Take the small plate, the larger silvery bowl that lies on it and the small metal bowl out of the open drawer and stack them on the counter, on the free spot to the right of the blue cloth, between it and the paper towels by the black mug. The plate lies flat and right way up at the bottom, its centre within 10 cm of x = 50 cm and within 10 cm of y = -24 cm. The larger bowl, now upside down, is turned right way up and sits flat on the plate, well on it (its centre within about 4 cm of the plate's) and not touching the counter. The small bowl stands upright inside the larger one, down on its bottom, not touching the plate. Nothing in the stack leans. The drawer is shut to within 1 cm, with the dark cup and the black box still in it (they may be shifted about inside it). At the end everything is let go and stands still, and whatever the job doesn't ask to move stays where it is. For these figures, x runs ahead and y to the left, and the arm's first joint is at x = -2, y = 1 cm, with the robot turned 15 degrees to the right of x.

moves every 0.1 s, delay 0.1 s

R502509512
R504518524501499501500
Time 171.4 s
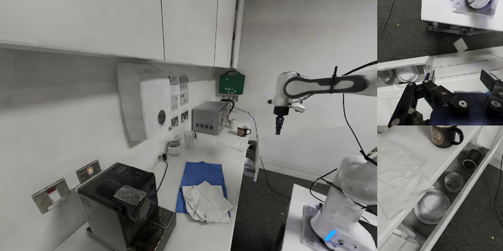C521 R631589442502600491446493416087e689522344

R506526535
R507524533502498501500
R508526535502498500500
R508526537503497500500
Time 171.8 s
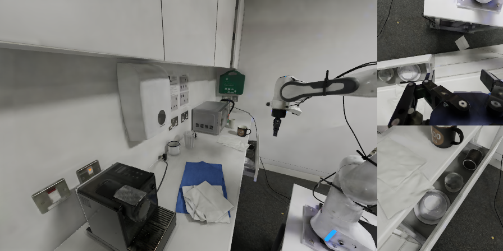C521 R632596449500600491446493416087e687521348

R509527540503497501500
R508523534502497500500
R509523535502497500500
R508524538502497501500
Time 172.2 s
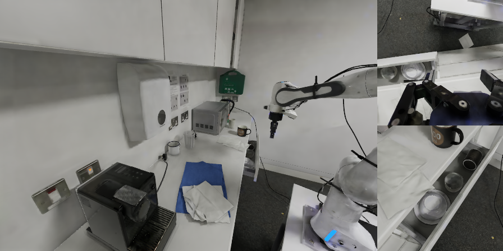C521 R634604459499600493447494415087e682519354

R508525542503497501500
R506520536502498501500
R504520537
R502520539501498502500
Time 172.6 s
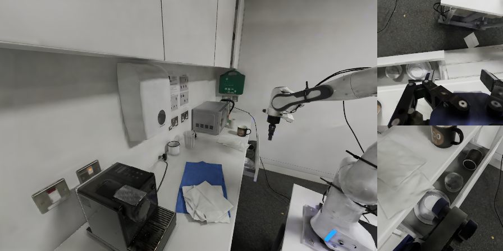C521 R638611468499600495448496414087e678518361

R502523544502498503500
R501519538502498502500
R502521539501498502500
R501522541502497502500
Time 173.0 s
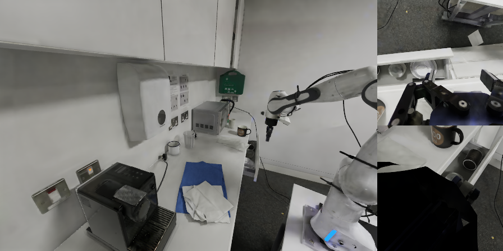C521 R640618477498600497449496414087e671518368

R502524545502497502500
R502520539502498501500
R502521540502498501500
R502522542502498502500
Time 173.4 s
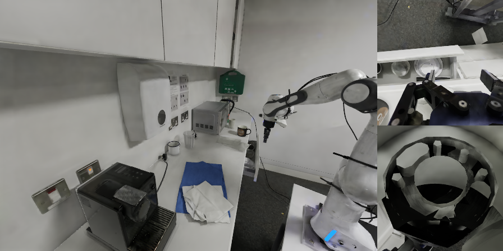C521 R641626487496600498451497413088e664519377

R504525546502497502500
R505521540502498501500
R507523542
R506524544502498501500
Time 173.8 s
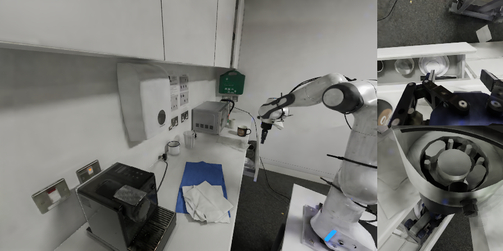C521 R642633496495600499452497412088e656522386

R506525547503497502500
R505521541503498501500
R504523542503498501500
R503524543502497502500
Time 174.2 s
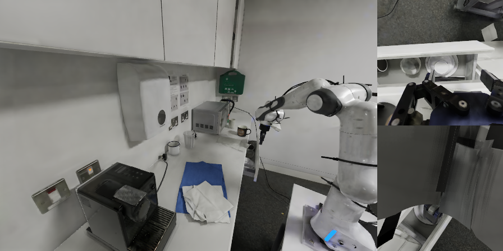C521 R645640506494600501453498412088e650527396

R503527547503497502500
R503523541502498502500
R503526541502498502500
R502528542503498502500
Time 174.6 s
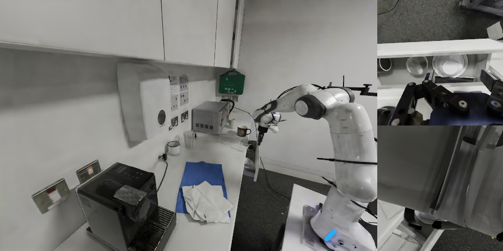C521 R647647515493600502454498411088e646533405

R502530545503497502500
R501524538503498502500
R500529532502498502500
R499532527502498502500
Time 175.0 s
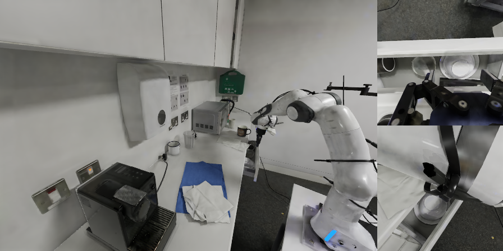C521 R649655524492600503455499411088e644541414

R498532523502499502500
R498530521
R498524519
R498519516502499502500
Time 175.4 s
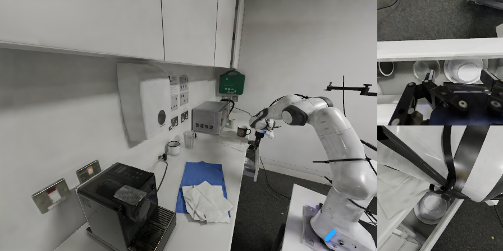C521 R649665528492600503455499411088e643547419

R497515514502499502500
R497512512502499502500
R496510510502499502500
R496509510502499502500
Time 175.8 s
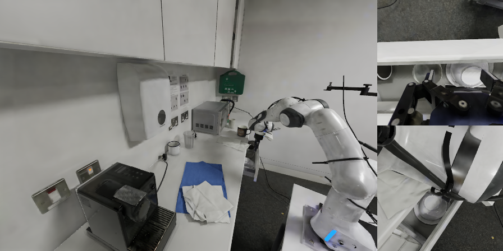C521 R649670529493600503455499411088e643550422

R496509509502499503500
R497509509502499503500
R498508509502499503500
R498505509502499502500
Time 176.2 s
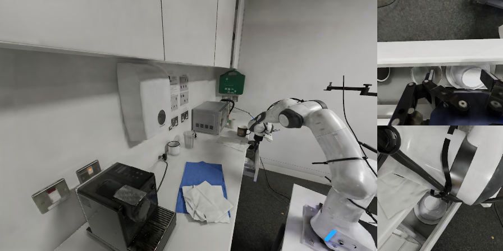C521 R649673529493600503455499410088e643551423

R497502510502499502500
R496500509502499502500
R496500509502499502500
R496500508502499502500
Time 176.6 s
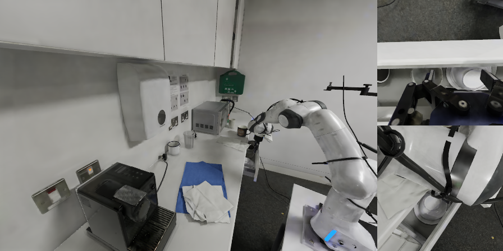C521 R649674529492600503456499410088e643552424

R498500507
R499501505
R500501503
hold
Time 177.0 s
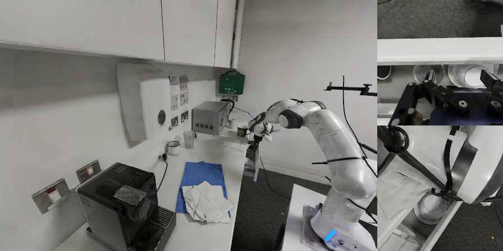C521 R649674531491599504456500410088e643553424

hold
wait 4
R507499496
R514499492
R527499486
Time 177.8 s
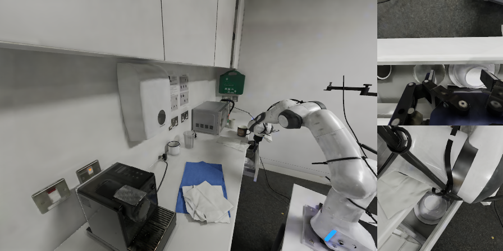C521 R649674532491599504457500410088e644553424

R538499479
R532498479
R539496473
R545496469
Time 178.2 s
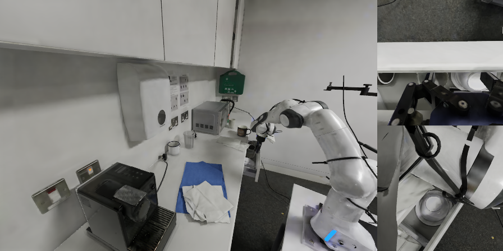C521 R655675530490599505456500410088e646552424

R543496469
R543496469
R540496470
R535495472
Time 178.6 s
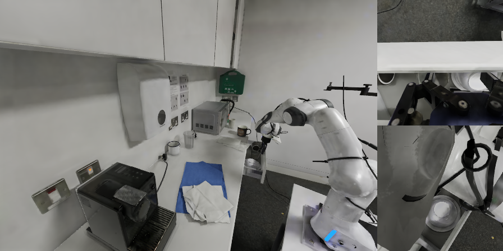C521 R665675526490599505456500410088e649549423

R530495474
R523495477
R519495479
R516495480
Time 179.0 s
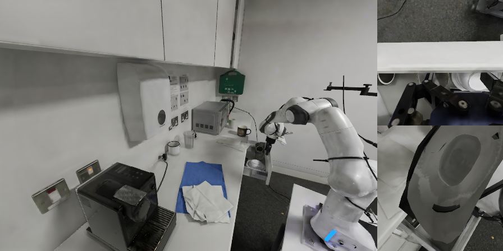C521 R673675522490599505456500410088e652547423

R515495481
R515495481
R516495481
R516495480
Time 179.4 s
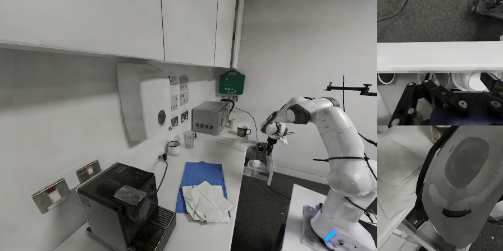C521 R675675521491599505456501410088e653547422

R514495481
R512495482
R510495484
R508495484
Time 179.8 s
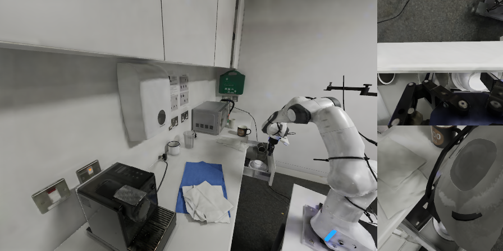C521 R677675520491599505456501410088e654546422

R506495486
R505496489
R503498492
R502499494
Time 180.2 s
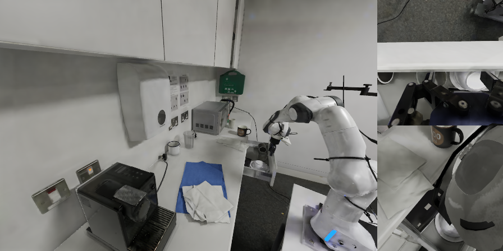C521 R678674518490599505457500410088e654544420

R501500495
R501500497
R501500498
hold
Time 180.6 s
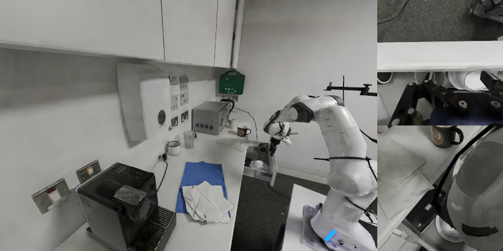C521 R679674517490599505457500410088e654544420

hold
hold
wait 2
R486501501500502499500
R471501502
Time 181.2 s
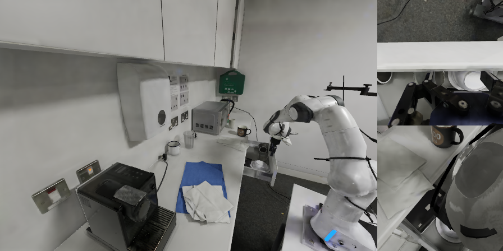C521 R679674516491599504457500410088e654544420

R466501503500503500500
R460503496499508499500
R459506487498514497500
R462508480498517496500
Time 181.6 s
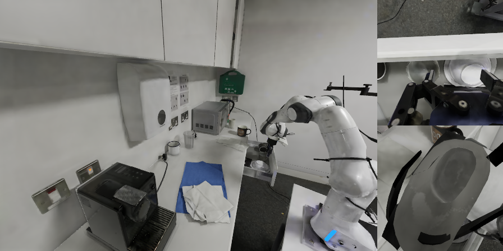C521 R671675515492600503452499412088e650544419

R465507478498517496500
R470505480499515497500
R480501488500511499500
R484500491500509500500
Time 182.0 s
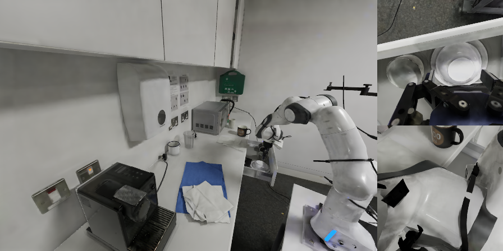C521 R661678508498600501440500420088e644543416

R486499493500508500500
R486499494500508500500
R485499496500507500500
R485499497500506499500
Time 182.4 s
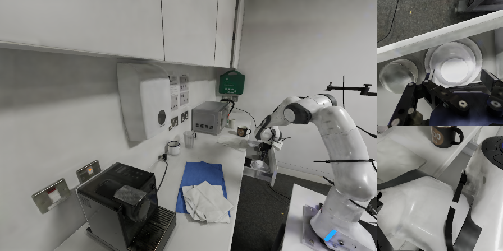C521 R659679505499600500434499425088e642542414

R486499497500506499500
R486499498500506500500
R486499498501505500500
R489498500501504500500
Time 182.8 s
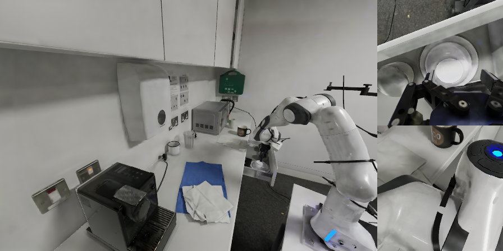C521 R656680503500600499430500428088e640542413

R491498501501503500500
R492497502
R493496503
R493496504
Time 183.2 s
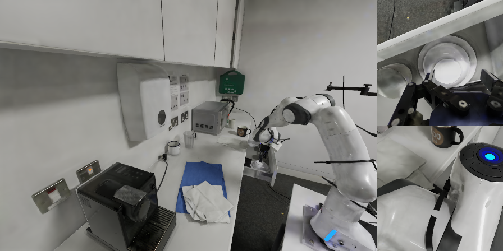C521 R655680502501600499429500430088e639542413

R493496504
R493497504
R495498503
R497500503
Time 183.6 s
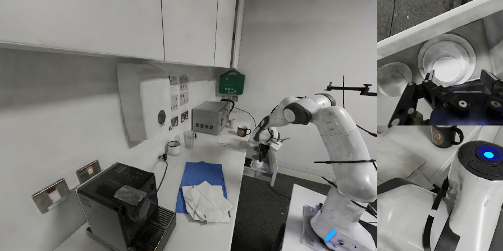C521 R654679503501600500428501431088e639541412

R498501502
R499501502
R499501502
R499501502
R499501502
R499501502
R500501502
hold
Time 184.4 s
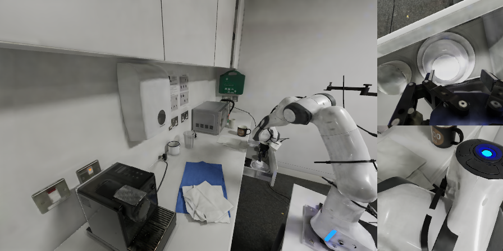C521 R653679503501600500428501431088e639541412

R501502501
R501502501
R503510506
R505517510
R506522513
R506523514
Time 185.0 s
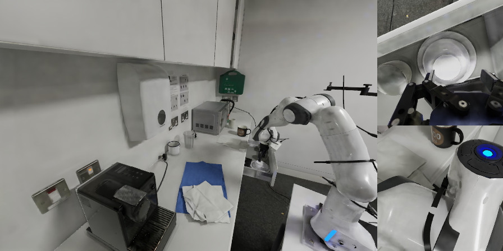C521 R654681504500600500428500431088e639542413

R504522512
R502520511
R500517509
R500514508
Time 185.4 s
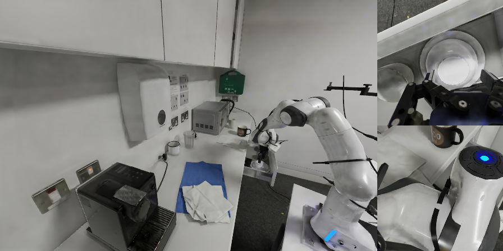C521 R656686506501600499427501431088e639546417

R500513506
R499513505
R499512504
R499510503
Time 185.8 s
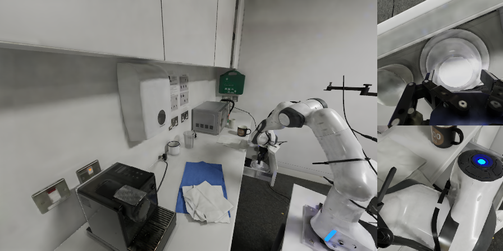C521 R656689507502600499427501432088e639549419

R500507503
R500505503
R500503503
R499503503501498502460
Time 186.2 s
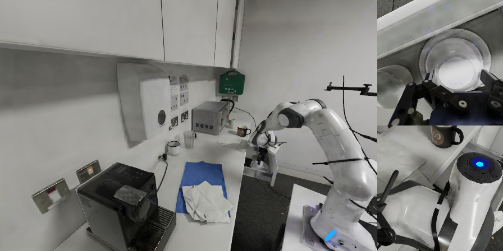C521 R656690507502600499427501432088e639550420

R500503502501498501460
R500503502500499501460
R500502501500500500460
R500499499500500500460
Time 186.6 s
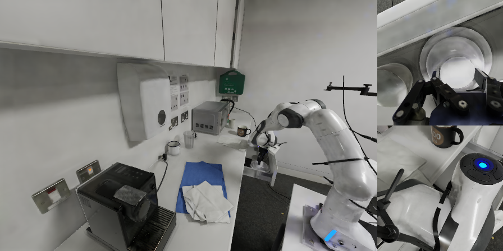C521 R656691508500600500428500431067e639550420

R500499499500500500460
R500499498500500500460
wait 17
R499486499500502500490
R499472499500504500490
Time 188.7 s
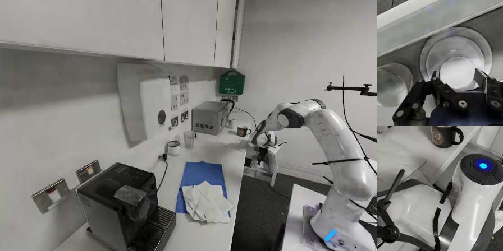C521 R656690508500600500428500431067e639549420

R498453500500512500490
R496437499499520500490
R494428497498526501490
R494424495498528500490
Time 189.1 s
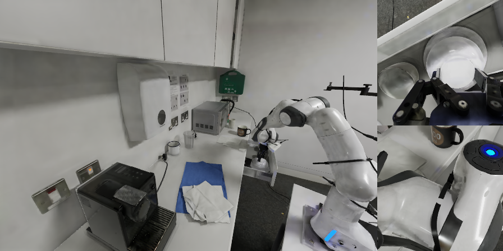C521 R655681509500600502420501440067e638545415

R496425493498529500490
R497427493498529500490
R498428493498529499490
R499428493498530499490
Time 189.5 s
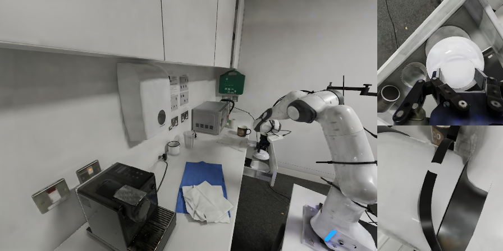C521 R653660509499600502407500464067e640536406

R495432493498530499490
R491435493498530499490
R481443493498530498490
R474450493498530498490
